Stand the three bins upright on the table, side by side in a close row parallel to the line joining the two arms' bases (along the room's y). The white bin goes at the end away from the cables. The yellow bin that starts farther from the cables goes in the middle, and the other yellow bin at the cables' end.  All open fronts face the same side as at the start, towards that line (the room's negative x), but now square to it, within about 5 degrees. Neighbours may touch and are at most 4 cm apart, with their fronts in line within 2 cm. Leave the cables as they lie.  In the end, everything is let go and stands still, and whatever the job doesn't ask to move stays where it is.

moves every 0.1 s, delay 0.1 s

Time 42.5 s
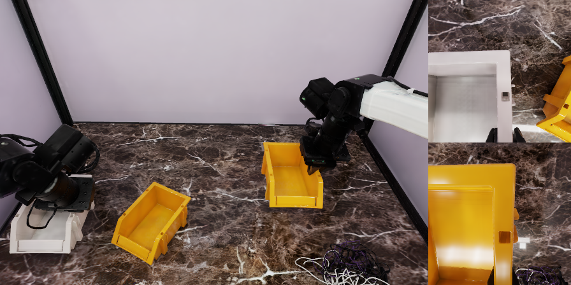C540 R565631376495599513600505500009 L427638353492588546600508504010

L508532507504503495491
L508531508504503495491
L507531507503503496491
L508527508503503496491
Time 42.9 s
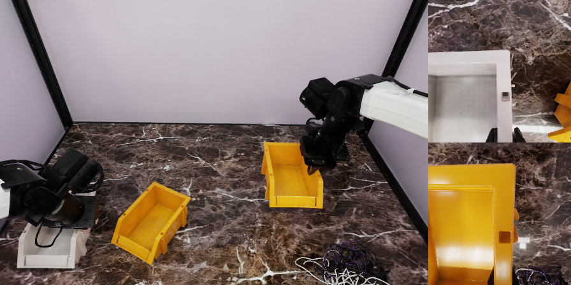C540 R565631376495599513600505500009 L427650352492588547600507503010

L509520509503503496491
L508514508503503496491
L507508506502503496491
L505508502500503497491
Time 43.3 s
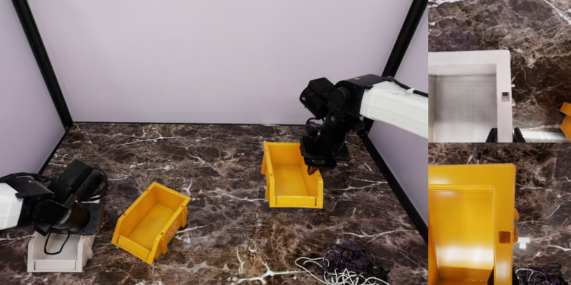C540 R565631376495599513600505500009 L428654355494586551600505503010

L503506499498503498531
L502504497498502498531
L502501496497502499527
L502497497497502498500
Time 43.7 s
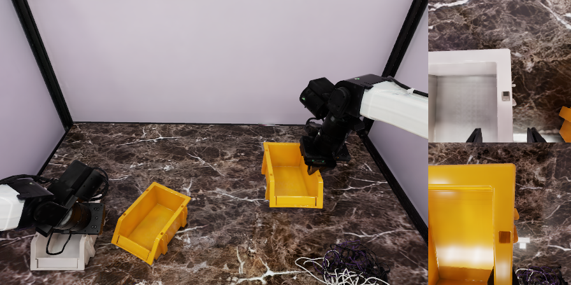C540 R565631376495599513600505500009 L428655355494586551600505503040

L502483497498502498500
L503469497498502498500
L504448499499502498500
L505433501500502497500
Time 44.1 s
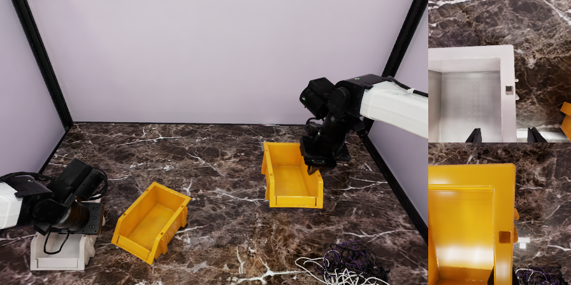C540 R565631376495599513600505500009 L428650355494586551600505503040

L509445496498504498500
L513464489496507499500
L524487483494511501500
L537496481494514501500
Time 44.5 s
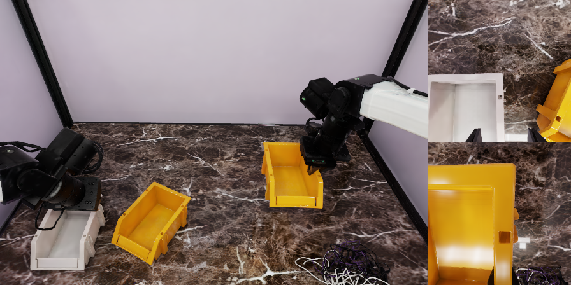C540 R565631376495599513600505500009 L431636356497585552600504499040

L544497486496514500500
L546496490498513499511
L545495492500512498511
L547493493501513498507
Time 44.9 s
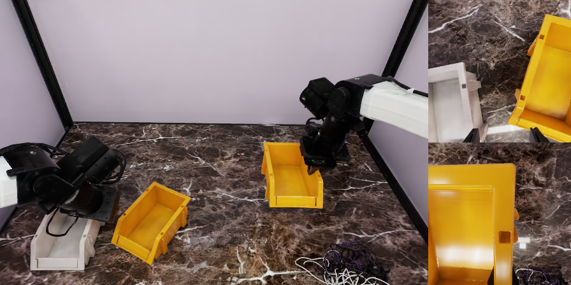C540 R565631376495599513600505500009 L444638351503587548598506483050

L537492497501509497500
L539491499502509496500
L541491499502510496500
L546491497502512496500
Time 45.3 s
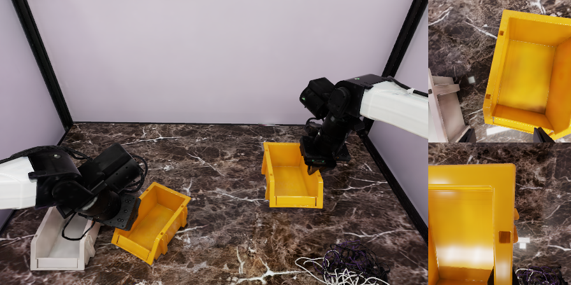C540 R565631376495599513600505500009 L454638349508588547596507472050

L543490497501511496500
L536490499501509496500
L531490499501508496500
L528491498501508496500
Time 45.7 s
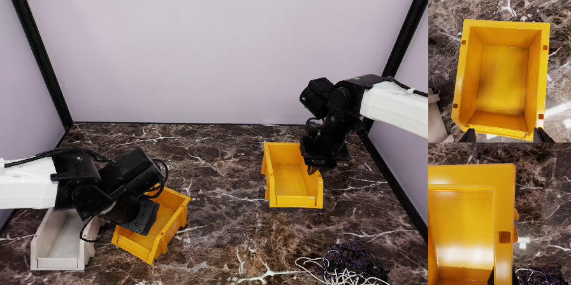C540 R565631376495599513600505500009 L464638348512587547593506464050

L525492498501507497500
L522491499501507497500
L521490499501507497500
L519490499501506497500
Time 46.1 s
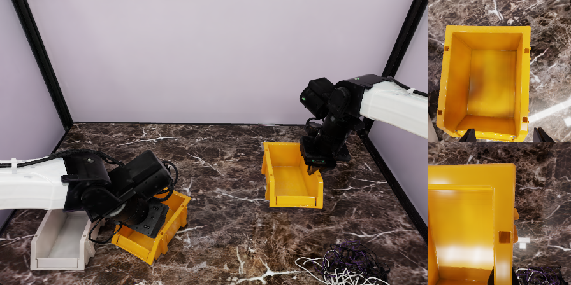C540 R565631376495599513600505500009 L469639347514587547592506460050

L519491499500506497500
L519491499500506497500
L518492499500506497500
L516491499500505497500
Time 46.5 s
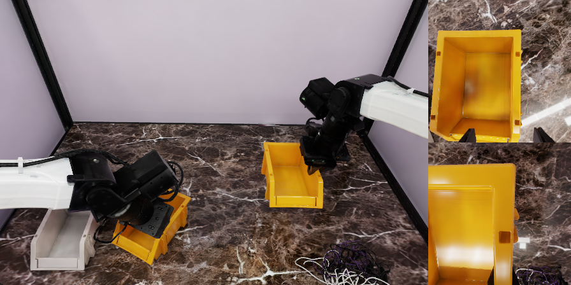C540 R565631376495599513600505500009 L471639347515587547591506458050

L513491498500505497500
L512491499500504497500
L511491499500504497500
L511491499500504497500
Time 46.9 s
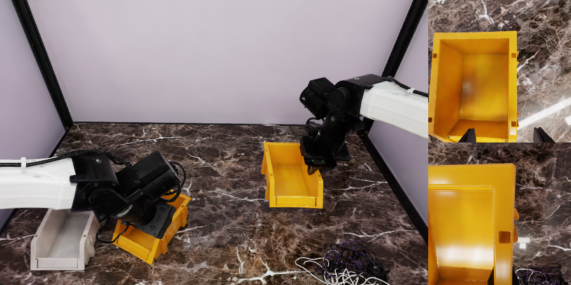C540 R565631376495599513600505500009 L472638347516587547590506457050

L510492499500504497500
L506496498499503498500
L503499498
L501500498
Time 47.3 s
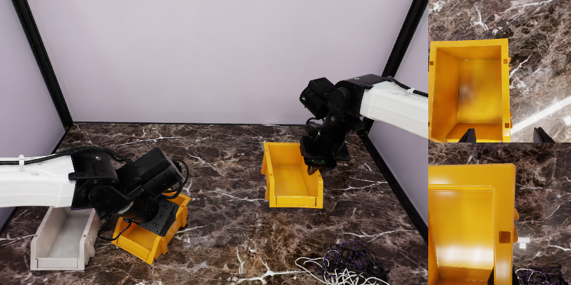C540 R565631376495599513600505500009 L474637347519586546589504455050

hold
hold
hold
hold
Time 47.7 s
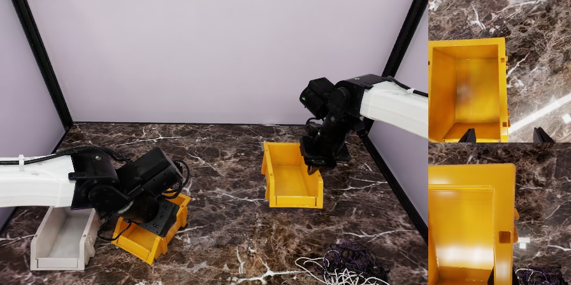C540 R565631376495599513600505500009 L475637347520587546589504454050

L501505503
L503511505
L506523512
L508536518
L508543520
L504547521
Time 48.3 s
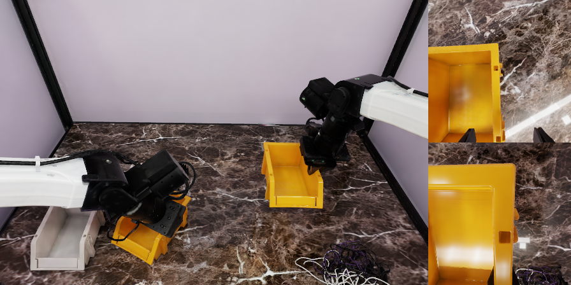C540 R565631376495599513600505500009 L479643350521587546588503453050

L503545521
L502533517
L500524512
L498514507
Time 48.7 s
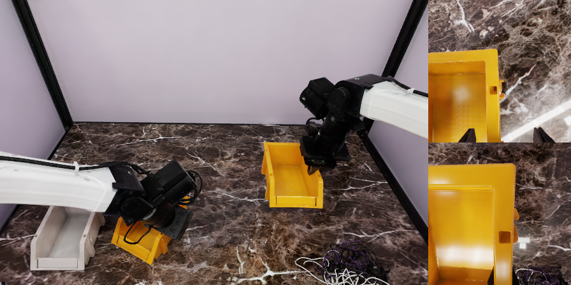C540 R565631376495599513600505500009 L481653355520587545588504453050

L495511504
L492512502
L490513501499498502500
L489514501498498503500
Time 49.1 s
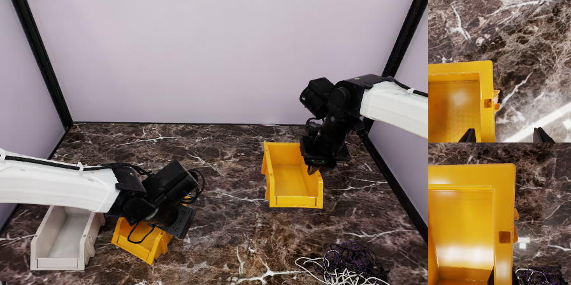C540 R565631376495599513600505500009 L483653356523585547588502453050

L489514500498498503500
L489514500498498503460
L489513500498498503460
L490511500499498502464
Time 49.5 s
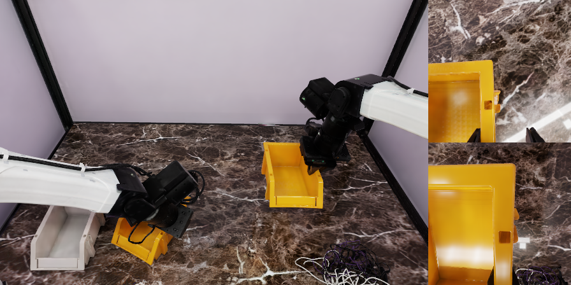C540 R565631376495599513600505500009 L482654356522586546588503453011

L493508499499499502489
L493508498499499502491
L493508497498499502491
L493507497498499502491
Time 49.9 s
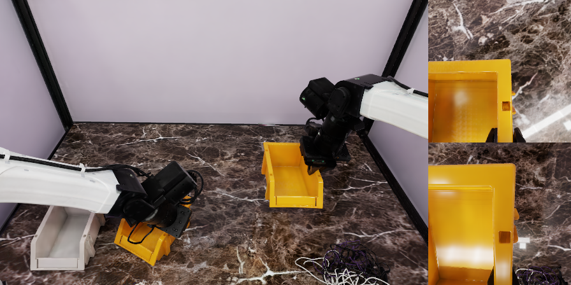C540 R565631376495599513600505500009 L482654357522585547588503454011

L493501497498499503491
L493494497498499503491
L493487497498498503491
L493479497498497503491
L493479497498491502491
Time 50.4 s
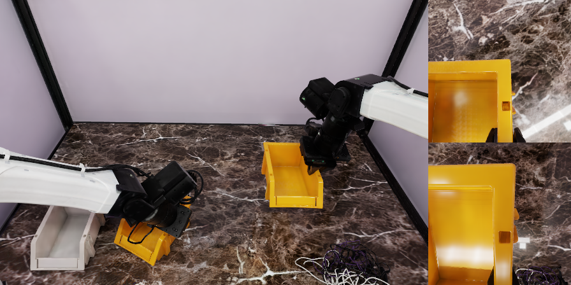C540 R565631376495599513600505500009 L481654357521586546588504454011

L495479499499485501491
L493480500501478499491
L491481503503474499491
L481484501504474500491
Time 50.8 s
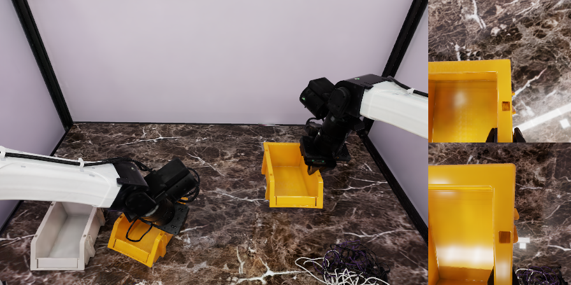C540 R565631376495599513600505500009 L478652356513588545594503467011

L474487500503477500491
L470487500504480500491
L470486500504483500491
L476484499505487500491
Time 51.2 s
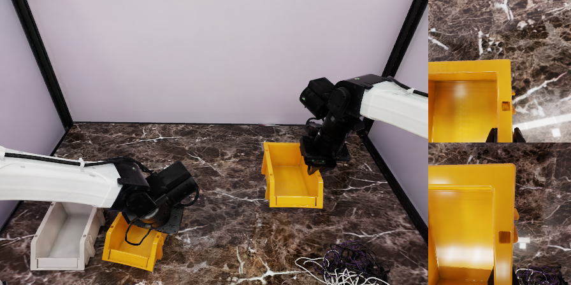C540 R565631376495599513600505500009 L472653354504589546599504484011

L479481502505489499491
L481483503505491500491
L480485502505492500491
L481485502505492501491
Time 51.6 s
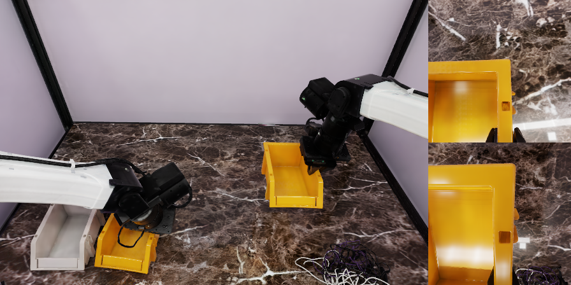C540 R565631376495599513600505500009 L468653354501589546599504491011

L482484502505493500491
L483483503505493500491
L484484503505494500491
L486485503505494500491
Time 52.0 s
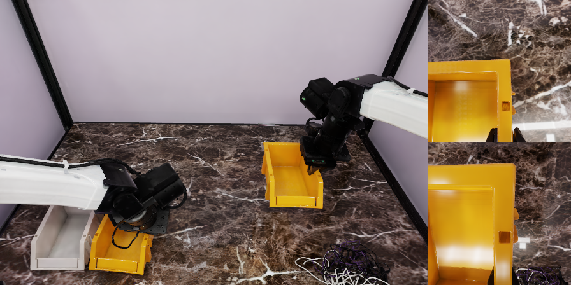C540 R565631376495599513600505500009 L465652353499589546600504495011

L488485503505495501491
L490486503505496501491
L491485504505496501491
L492485504505497501491
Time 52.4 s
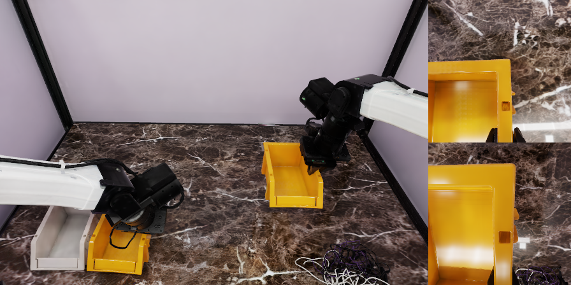C540 R565631376495599513600505500009 L464652353498589546600504496010

L492485504505497501491
L492485504505497500491
L494486503504497500491
L496490502503498500491
L498496501
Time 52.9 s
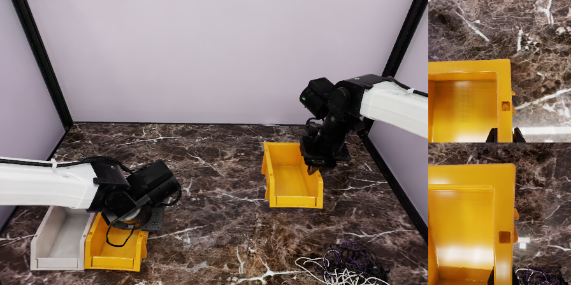C540 R565631376495599513600505500009 L462649354497587550600504499010

hold
hold
L503500501
L503500501
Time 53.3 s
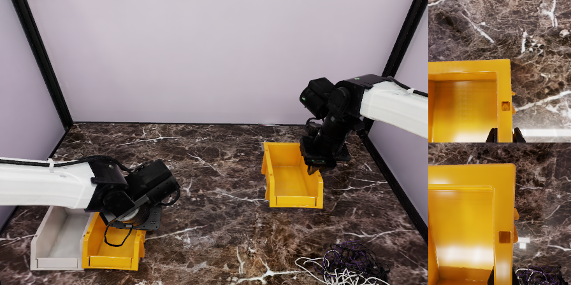C540 R565631376495599513600505500009 L461648354496587550600505499010

L503500501
L503500501
L503500501
L503500501
L503500501
L503500501
L503500501
L502501501
L502501500
L501502500
hold
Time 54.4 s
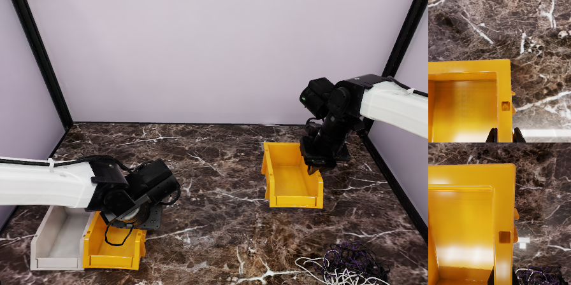C540 R565631376495599513600505500009 L462648354496586550600505499010

hold
hold
hold
hold
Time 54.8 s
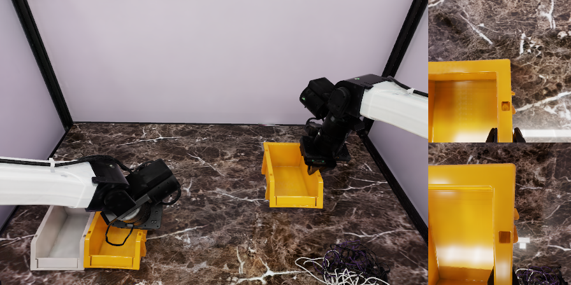C540 R565631376495599513600505500009 L462648354497586550600504499010

hold
L499503501
L498506502
L497511503500500501491
L497516503
L496520501
L494524498498501503491
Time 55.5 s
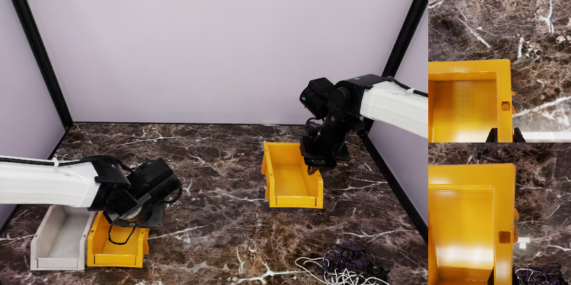C540 R565631376495599513600505500009 L463650356497586551600503500010

L493523497498501503491
L494521497499501502491
L495517497
L495513496
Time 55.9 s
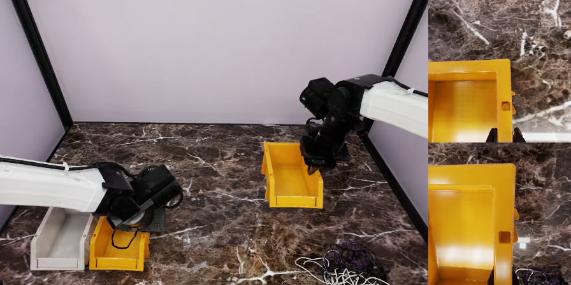C540 R565631376495599513600505500009 L463654357497586552600503500010

L493510495498501503531
L493508494498501503531
R498500499 L492506494498501503527
R496501499 L492503494498501503500
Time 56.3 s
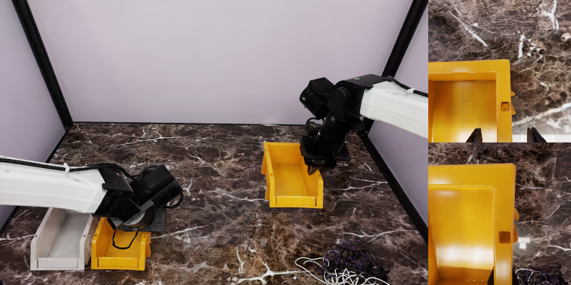C540 R565631376495599513600505500009 L463654357498585552600503500040

R483504493 L492490494498501503500
R470506488 L492476494498501503500
R470507489 L493475495498501503500
R464509488 L495464496
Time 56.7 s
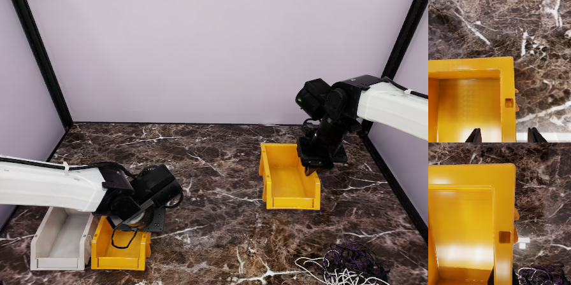C540 R559631373495599513600505502009 L463651357496586551600505500040

R464512490500503500492 L494462495
R459515489499504500492 L492459494
R465514492500503500492 L492467493
R462512492500503501492 L487474491498500502500
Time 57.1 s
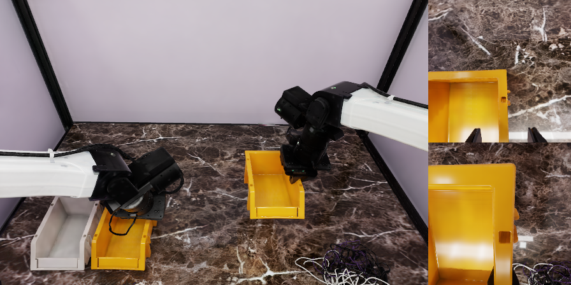C540 R550634367495599511600504503009 L464640358498585552600503500040

R461508495502504501492 L482481488498500503500
R455508493502504501492 L480481487498500503500
R461507496502503502492 L484482490
R460508494501503502492 L478480489
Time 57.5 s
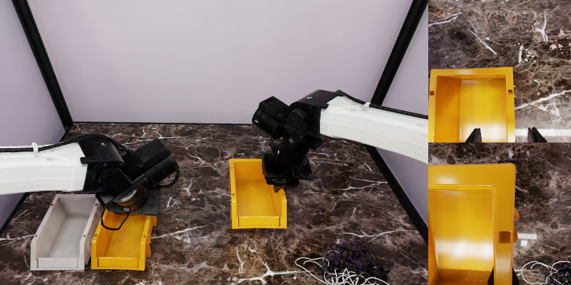C540 R539636363495599511600504503009 L461636355496586551600505500040

R461508494501504502492 L470479486
R454508492502504501492 L461478482
R462508492501503501492 L466484482
R461509489501503501492 L462490478496502503500
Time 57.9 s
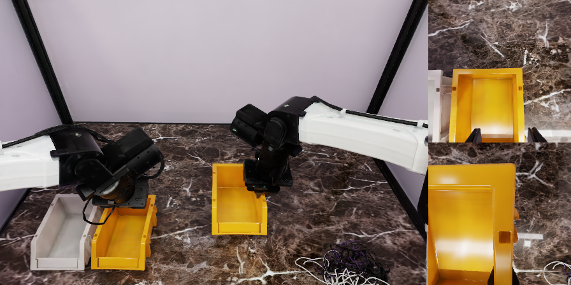C540 R528638360494599512600505503009 L454627354498584554600501501040

R462509491501504500492 L460495476495502505500
R456509490501504501492 L454494473494502505500
R464509491501503500492 L463495476495502504500
R466511486 L467496477495502504500
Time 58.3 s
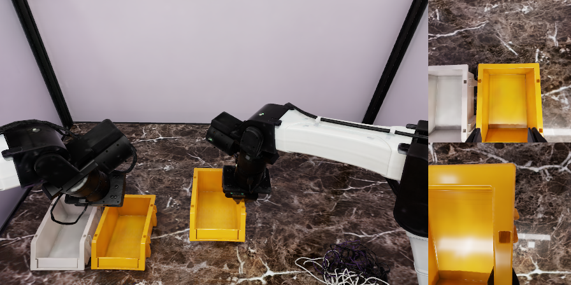C540 R516640357492599513600507502009 L444622350498584554600501502040

R466510486500503498492 L470500478494502505500
R462510487500503499492 L469502479494502505500
R460514485500503499492 L473503481495502504500
R464519482499503498492 L478504483495502504500
